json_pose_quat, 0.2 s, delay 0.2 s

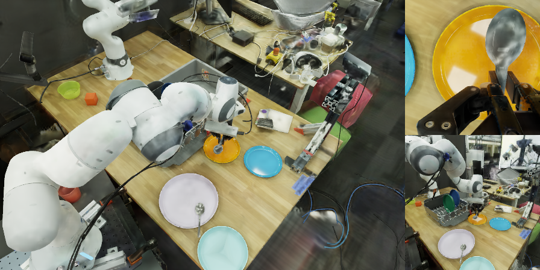R 686 94 59, -7 -5 -100, -58 81 0, 16. Camera 156 -480 1048, 38 51 -77, 81 -59 0
{"arm": {"position": [0.686, 0.094, 0.059], "rotation": [0.042, 0.304, -0.952, 0.014], "gripper": 0.016}}

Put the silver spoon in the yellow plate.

{"arm": {"position": [0.691, 0.091, 0.028], "gripper": 0.000}}
